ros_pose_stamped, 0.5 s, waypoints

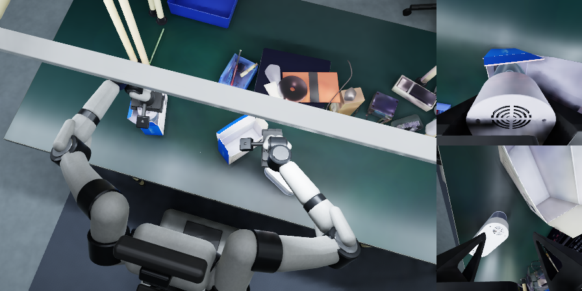R 422 -185 139, 3 -1 -100, 97 23 3, 89. L 467 289 125, -1 9 -100, -20 98 9, 67. Camera 41 -98 1319, 29 8 -95, 28 -96 1
right_pose: {position: {x: 0.4224, y: -0.1850, z: 0.1393}, orientation: {x: 0.620, y: 0.784, z: 0.006, w: 0.014}}
right_gripper: {position: 0.0885}
left_pose: {position: {x: 0.4675, y: 0.2894, z: 0.1250}, orientation: {x: 0.099, y: -0.994, z: -0.047, w: 0.003}}
left_gripper: {position: 0.0673}

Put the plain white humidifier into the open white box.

right_pose: {position: {x: 0.3895, y: -0.2318, z: 0.1362}, orientation: {x: 0.810, y: 0.586, z: 0.001, w: 0.005}}
right_gripper: {position: 0.0897}
left_pose: {position: {x: 0.4678, y: 0.2908, z: 0.1217}, orientation: {x: 0.096, y: -0.995, z: -0.004, w: -0.001}}
left_gripper: {position: 0.0268}
